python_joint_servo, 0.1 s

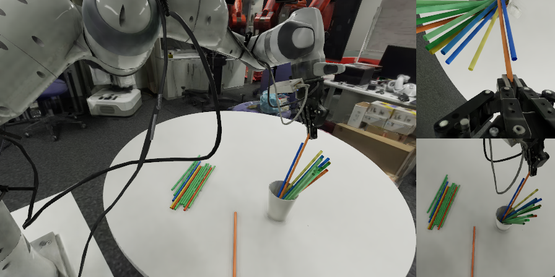R joints 4 53 -31 -56 5 107 18, 743 -246 255, -6 -34 -94, 55 77 -32, 7. Camera 132 -418 545, 61 62 -49, 72 -69 2
arm.servo_j([0.072, 0.921, -0.536, -0.976, 0.083, 1.869, 0.308])
arm.gripper.move(0.007)

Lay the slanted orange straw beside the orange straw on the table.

arm.servo_j([0.082, 0.837, -0.546, -0.999, 0.082, 1.877, 0.316])
arm.gripper.move(0.000)
